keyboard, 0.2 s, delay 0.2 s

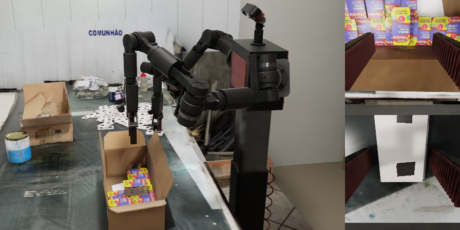R -82 852 2043, -1 100 0, 22 0 98, 67. L -149 595 1379, 0 100 0, -18 0 98, 66. Camera 862, 0 34 94, 100 0 0

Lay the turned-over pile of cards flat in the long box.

R> d1 s1 L> z2
